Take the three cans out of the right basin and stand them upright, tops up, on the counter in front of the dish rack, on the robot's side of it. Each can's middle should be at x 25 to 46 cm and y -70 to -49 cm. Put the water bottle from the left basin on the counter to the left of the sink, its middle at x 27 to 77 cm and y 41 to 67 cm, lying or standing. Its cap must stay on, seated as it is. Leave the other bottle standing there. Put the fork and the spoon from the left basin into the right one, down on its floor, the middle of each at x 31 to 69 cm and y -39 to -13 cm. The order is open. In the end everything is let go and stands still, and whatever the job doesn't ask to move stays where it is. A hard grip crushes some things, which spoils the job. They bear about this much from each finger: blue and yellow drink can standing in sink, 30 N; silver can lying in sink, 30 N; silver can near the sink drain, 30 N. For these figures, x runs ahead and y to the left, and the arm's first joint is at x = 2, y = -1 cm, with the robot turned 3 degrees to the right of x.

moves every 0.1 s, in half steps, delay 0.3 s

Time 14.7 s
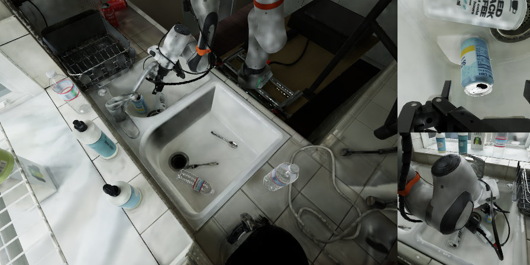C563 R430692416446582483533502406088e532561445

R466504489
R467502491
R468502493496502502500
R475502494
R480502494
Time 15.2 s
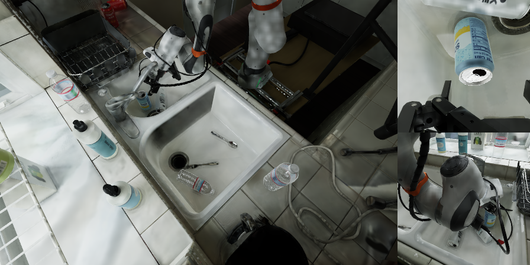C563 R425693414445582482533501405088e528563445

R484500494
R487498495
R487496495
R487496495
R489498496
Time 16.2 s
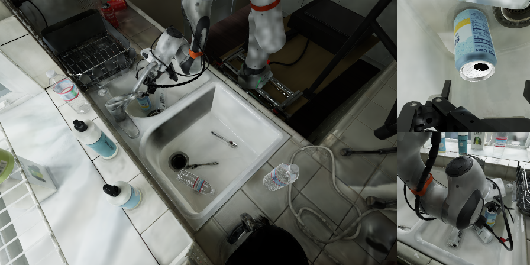C563 R422693414445581482532500405088e526564445

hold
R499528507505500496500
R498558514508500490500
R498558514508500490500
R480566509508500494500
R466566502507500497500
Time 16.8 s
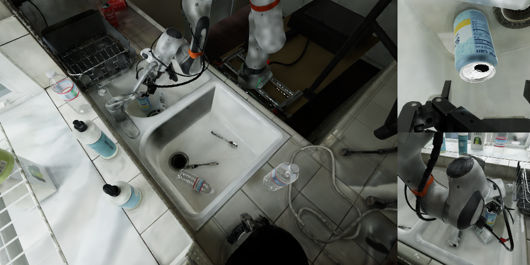C563 R423695414446582482532500405088e524566445

R461562500506500499500
R461554496
R468542497
R473528499
R478518501
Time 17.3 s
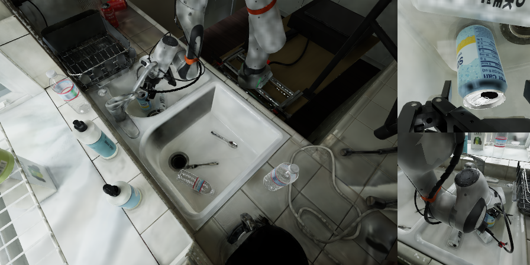C563 R419708414450585484532501405088e517572443

R483510501
R486504504
R491502504
R491500504
R494498505
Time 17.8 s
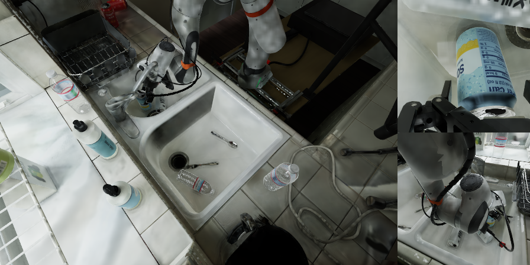C563 R417711413450585484532501405088e513576441

R494498505503502503471
R495498504503500503471
R498500501503498503474
R499500503501498502483
R502502504500498500493
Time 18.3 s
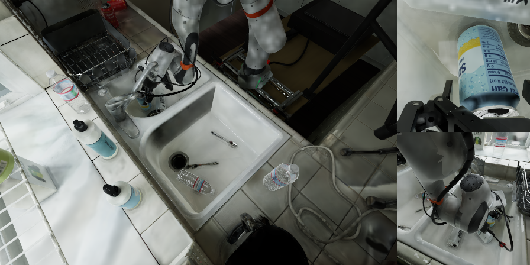C563 R416711413449584485531502405071e513576440

R502502505
R502502504
hold
hold
hold
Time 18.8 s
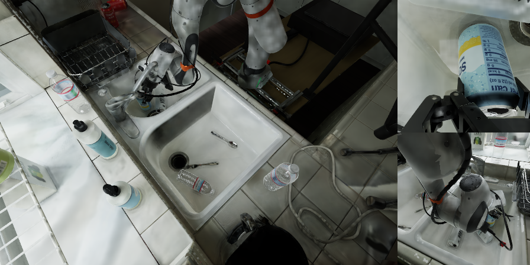C563 R415711414448584485532503405059e513576440

R503500497
R503500497
R508482499
R516462502
R535436508
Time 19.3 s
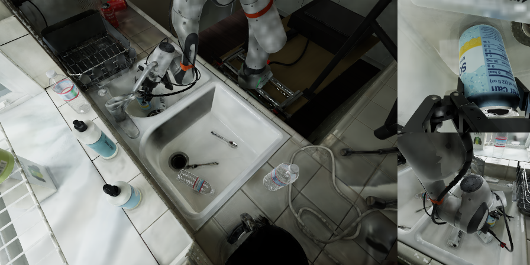C563 R415711414448584485531502405059e514576441

R555412515
R586402525
R611400531
R628402536505502496500
R638406538504502494500
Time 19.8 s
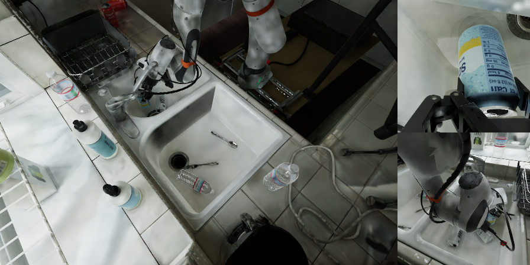C563 R418703414447583483532502405059e519571443

R641408539504502494500
R640408542504502494500
R607430537502504495500
R576452527500506496500
R547474516500508496500
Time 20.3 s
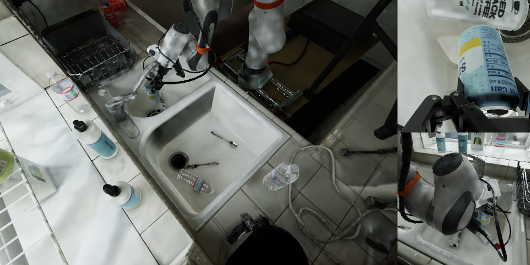C563 R436689419447583483534503406059e536559447

R528488509500508496500
R520496506500506496500
R515496504498506496500
R514494502499506498500
R510492502
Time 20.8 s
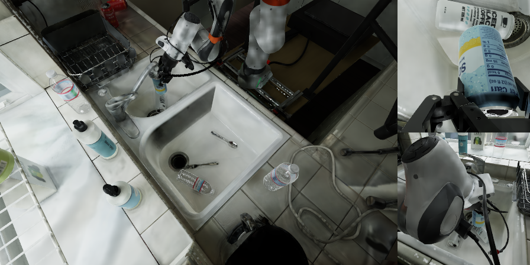C563 R444683422448584484534503406059e548553451

R507494501
R504496498
hold
hold
R496504502
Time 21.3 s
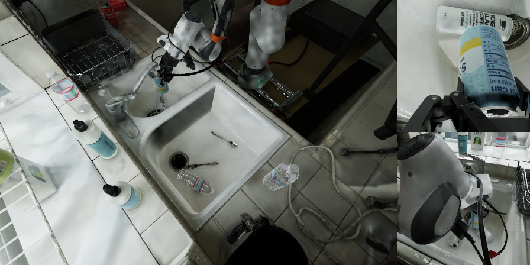C563 R445682422448584485530502405059e550553451

R496502502
R496502500
R497502499
R497502499
R497502499
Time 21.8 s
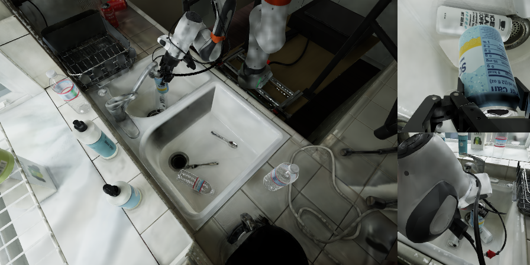C563 R446682422448584485531503405059e551553451

R497502499
R497502499
R497502499
R497502499
R497502499
R497502499
R497502499
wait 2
R496500500
R496500500
R496498500
R484464527505512498500
R473432556511524495500
R462400585514536492500
R460376601516544493500
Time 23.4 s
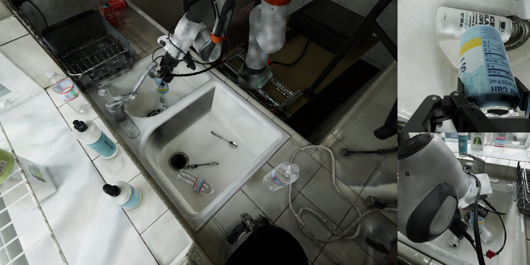C563 R445683422448584486531503405059e553552451

R460368610515550493500
R461374612515552493500
R457386618513554494500
R452398623513554494500
R451420614511550495500
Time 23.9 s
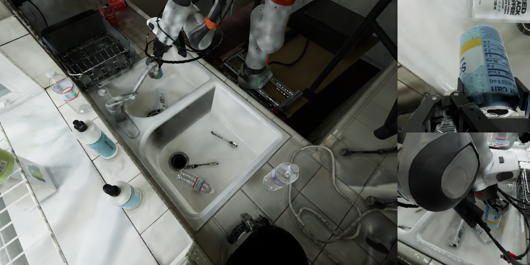C563 R436664439452587506509511401059e562550453

R450436604510544498500
R451450595508540499500
R460468573506532499500
R457476574506532499500
R453478581507534501500
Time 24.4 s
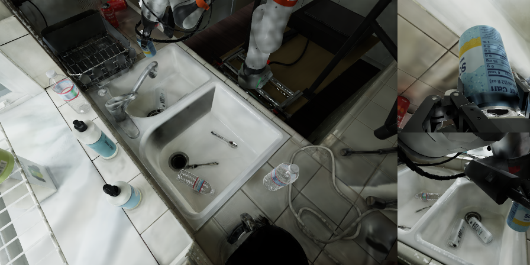C563 R426648458458588522481515403059e563550453

R447476592507536501500
R455480580505530502500
R450486584503530503500
R447490587503534503500
R441492597502536505500
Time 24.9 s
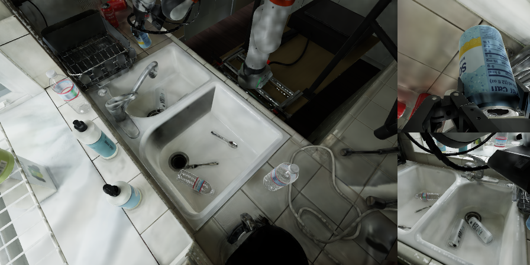C563 R419644469462588528466515407059e556551454

R450492584504530505500
R447500586502530505500
R445504586501532506500
R439508593499534507500
R449506580501528506500
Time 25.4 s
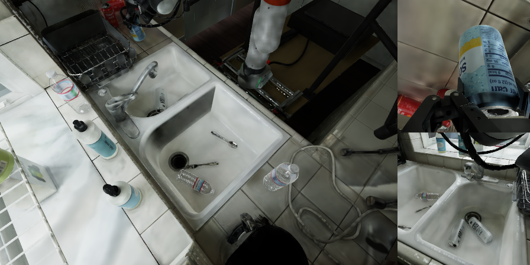C563 R411643480464588531453512412059e548553456

R446514579499528507500
R443520578497528508500
R437524583494530511500
R446520570496526511500
R449530562496522511500
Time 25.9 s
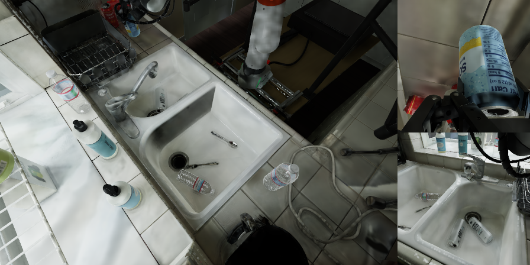C563 R401647493466587535440508420059e537558458

R455534551496520511500
R462536546496518511500
R466532542498516510500
R476528535499512507500
R484522527501510506500
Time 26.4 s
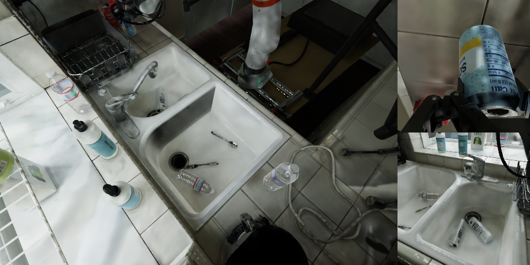C563 R394653500466587535433503426059e529562460

R490516522500508504500
R494512520500508504500
R494506520501506506500
R494506520502506505500
R496508520502506505500
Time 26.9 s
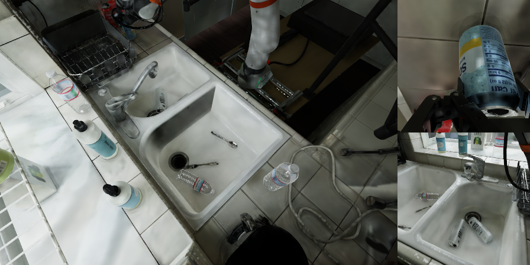C563 R392659502466587535431502428059e525565461

R497508519502508504500
R497506519502508504500
R500506520502506504500
R499504518502506504500
R499502518502506504500
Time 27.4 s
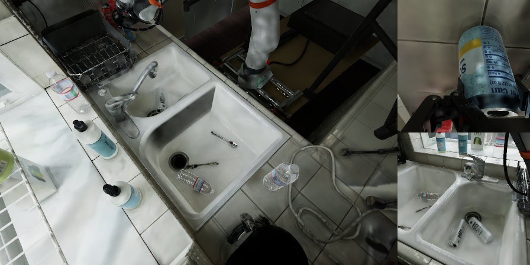C563 R391661502465587535431501428059e524566461

R500502520502506504500
R500500520502506504500
R500500520502506504527
R500500515503506503527
R500498511503504503524
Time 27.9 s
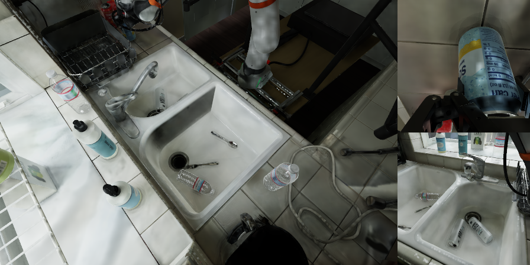C563 R391661503465587535431501428059e524566461

R500496504503502501515
R500496500503500501507
R499496498
hold
hold
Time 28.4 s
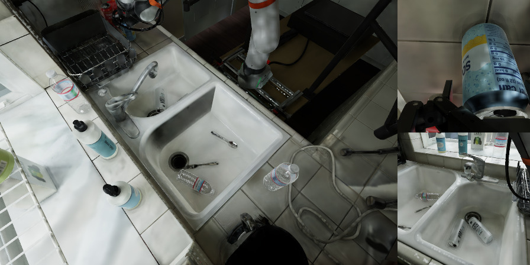C563 R391662505465587536429500430086e523566462

hold
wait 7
R508466490
R516436477
R536402458501496497500
R555384442501494493500
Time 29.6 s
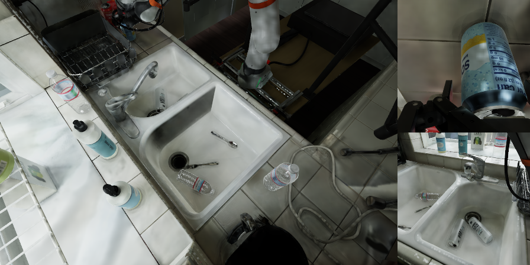C563 R391661505465586537429501430086e525565461

R576408430503486488500
R593440425504478485500
R604472424505474482500
R587496445503478483500
R587504445505476482500
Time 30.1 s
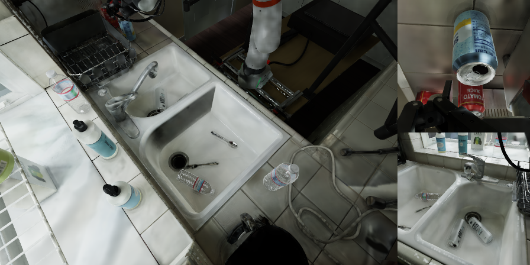C563 R395642496462585537432501427086e533560458

R588504443505474482500
R595504433506470480500
R580502444505476482500
R584502442503472483500
R586506439503470483500
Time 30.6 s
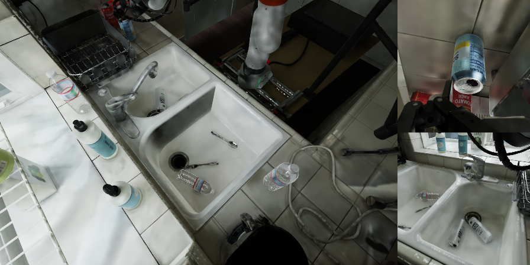C563 R406641485463586534443508418086e545554456

R593512434503466481500
R598518425502464479500
R600522420499462478500
R597524423496462477500
R595530424495462478500
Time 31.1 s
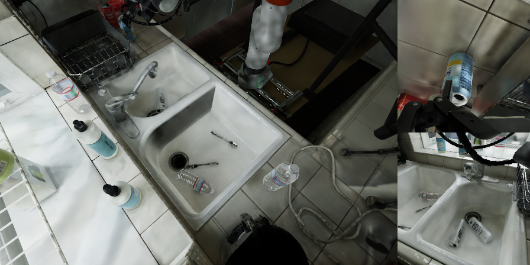C563 R418641473464588531460515410086e556551455

R593534425495462478500
R588534432495464478500
R585540431495462478490
R585544431493460479490
R577542437493464479492
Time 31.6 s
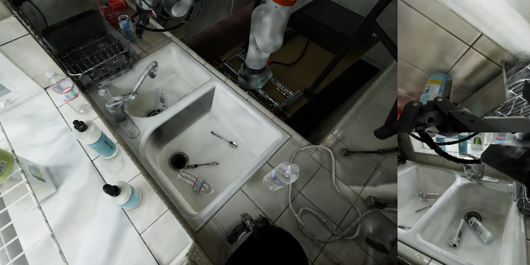C563 R430646461467592522482517403085e565550455

R577546437491464480500
R575550438491462480500
R571548444489464481500
R569552444489464481500
R568556443488462479500
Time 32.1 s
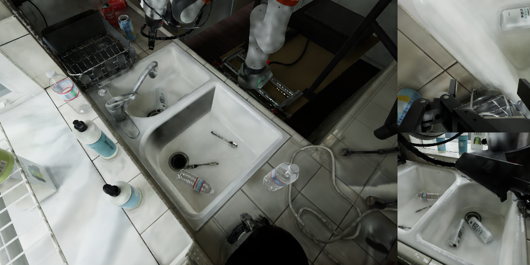C563 R440653450472595514503516401076e569550455

R562552448487466482500
R561558446487464482500
R560562444487462482500
R554560449487466482500
R550566446485466482500
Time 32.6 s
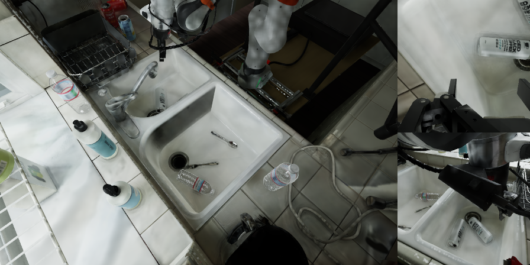C563 R449662441480598505524510403076e569550456

R548572445485464482500
R541570451485466482500
R539574451485466482500
R539578450484464483500
R534574454484468485500
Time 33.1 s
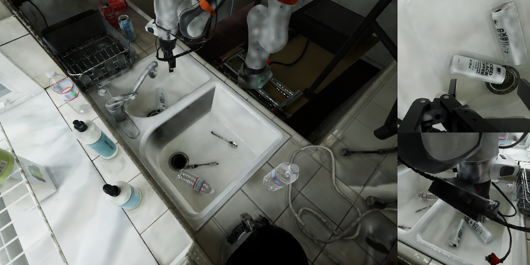C563 R459673432491600496544501410076e566550455

R534580454486468484500
R533584457486468484500
R529582458485468487500
R516562468489476490500
R507556481490482493500
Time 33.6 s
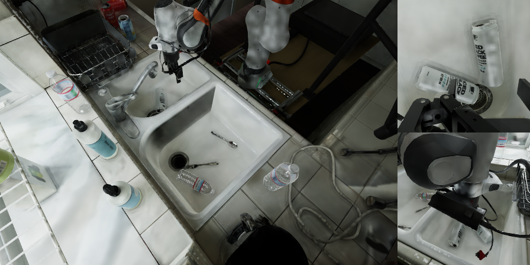C563 R466686424503599489560489421076e558551452

R499550487491486495500
R496548491491488495500
R494544492492490497500
R494540492492492497500
R493534490493492499500
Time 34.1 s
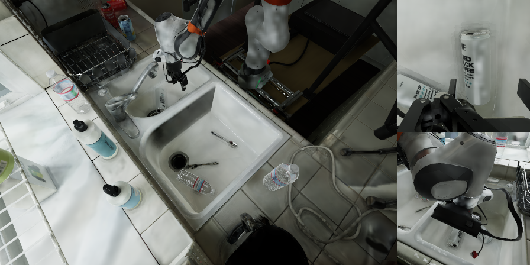C563 R470696421510598486568483429076e550553448

R493530490493492499500
R493526490493494499500
R493526490493494499500
R493526490495494498500
R493520490495496498500
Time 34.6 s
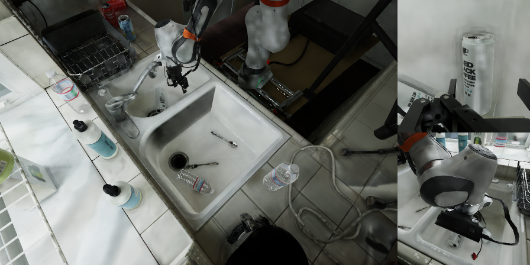C563 R471702421513598485571480432076e545555446

R493514490496498500500
R492510488494498501500
R492508488494498501500
R492506488494498501500
R493506490494498501500
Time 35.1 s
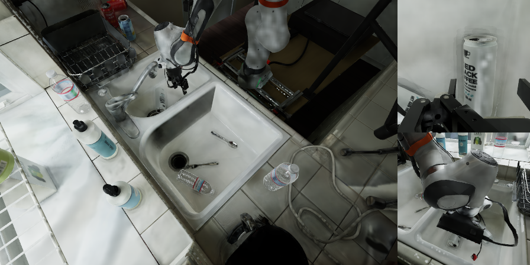C563 R471704421514598485571480433076e543556445

R496506491
R497506493
R498504496
hold
hold
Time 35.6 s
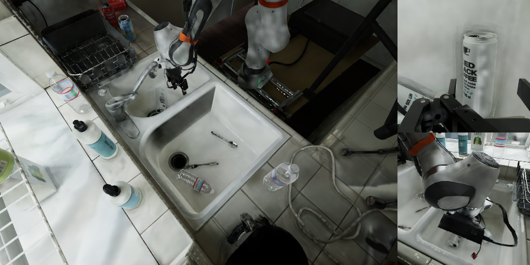C563 R470705420514598483572478434076e542556444

hold
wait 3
R502526495499500498500
R504556485497498497500
R505576482
R508592483
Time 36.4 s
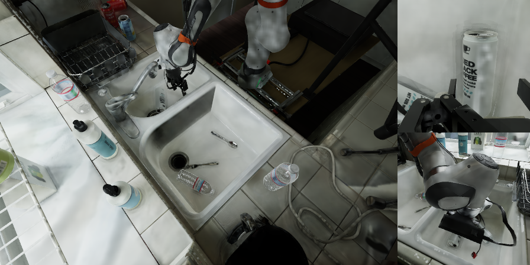C563 R470706419514597482572478434076e539558443

R509596485
R506584489
R503568492
R499548494
R496532495
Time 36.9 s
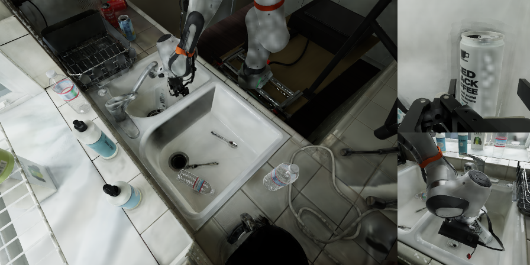C563 R472719416515597481572476435076e532562439

R497520497
R497514497
R497508499
R496506500
R496504502
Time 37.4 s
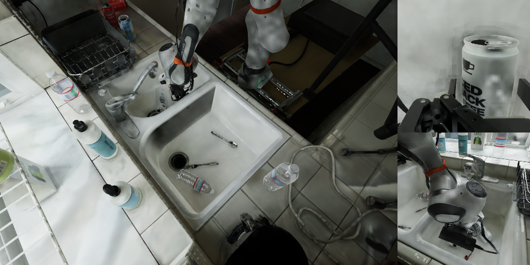C563 R473726415516597482572476435076e526566436

R496502502
R498502501499500498474
R498502501499500498474
R498502501499500498477
R500502500499500498486
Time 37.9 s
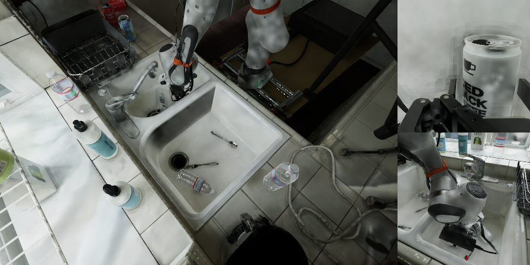C563 R473727415516597481572476435074e526567436

R502500499499500498495
hold
R504500498
hold
hold
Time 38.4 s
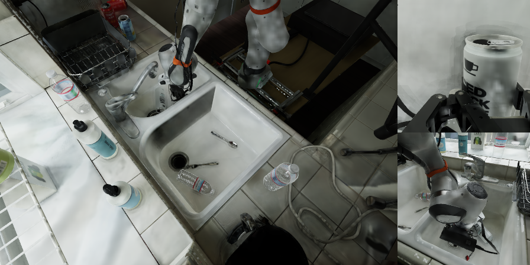C563 R472727415515597481572476435050e525567436

hold
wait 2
R501484502
R497468503
R494442507
R492418510
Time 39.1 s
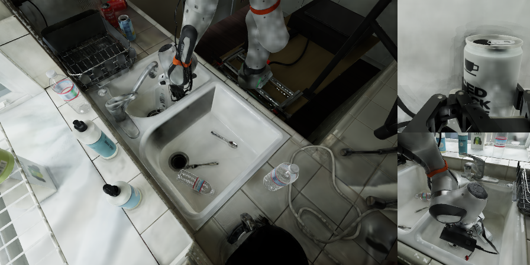C563 R473727415516597481572475435050e526566436

R490392511
R490376511
R497400508
R506432508
R515464509
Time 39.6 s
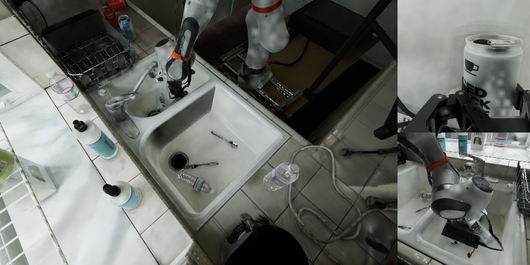C563 R470717415517596479573474436050e530563439

R520484511507502501500
R520492511507502501500
R516490510507502501500
R510488508505502502500
R505488506
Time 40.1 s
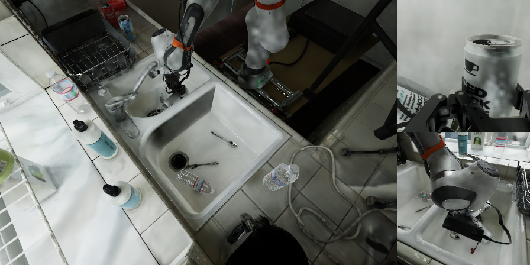C563 R469710415517596479573473437050e536559442

R502490504
R499496503
hold
R496504502
R496506500
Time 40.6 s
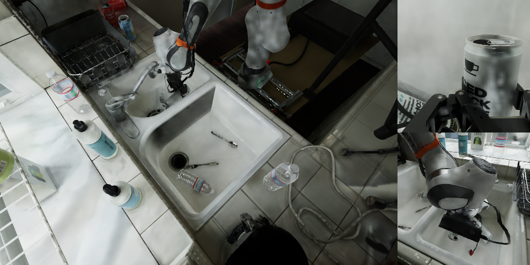C563 R471708416516597481572475435050e539558442

R497506499
R497504499
R497504499
R497504499
R497504499
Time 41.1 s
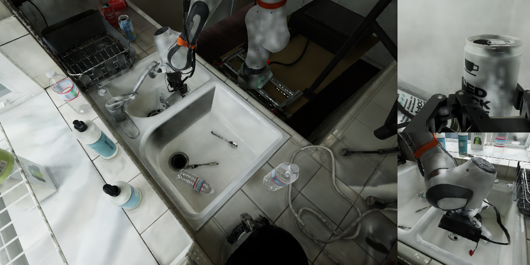C563 R471708416516597481572476435050e539558442

R497504499
R497504499
R497504499
R497504499
R497502497
R497500497
R497500497
R497498497
R497500497
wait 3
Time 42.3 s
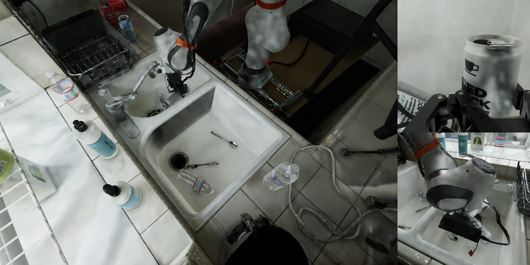C563 R471708416516597481572476435050e539558442

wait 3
R500470529511490495500
R498440558523482492500
R498412587534476487500
R496390603538474487500
R497380609540474486500
R498380611541474488500
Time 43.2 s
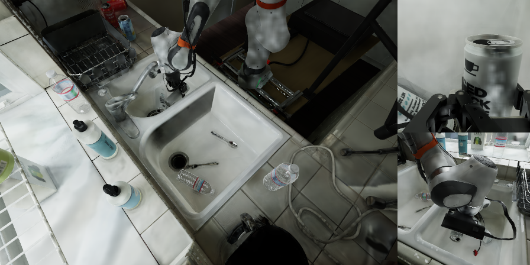C563 R469705422520598492578479440050e540557443

R494386613543474487500
R492392613545474488500
R486396614545474488500
R482400616546474490500
R478402615546474490500
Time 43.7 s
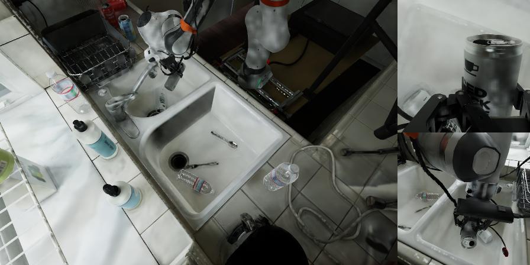C563 R466684444525594525588489455050e546554448

R476404616546474490500
R473408615546474490500
R471410614546472490500
R469420606542474492500
R469430597540476491500
